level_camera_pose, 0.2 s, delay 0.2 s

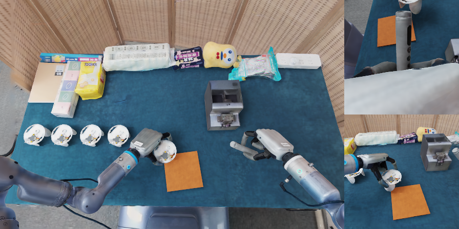R 242 680 123, -72 68 -14, -3 16 99, 18, tips 2 99 117, -10 118 145, -13 82 82, -29 80 72, -47 77 73. L -38 745 132, 60 76 -24, 36 1 93, 85, tips -2 73 143, 11 148 154, 20 77 85, 31 83 75, 48 83 70. Camera 829, -1 94 35, 100 1 0
R560670281428568486497516599018t500500500i500500500m500500500r500500500l500500500 L490686283560576476536501593085t500500500i500500500m500500500r500500500l500500500

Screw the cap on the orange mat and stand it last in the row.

R572677286443582492507514599000t500500501 L483686290559576474540500592060
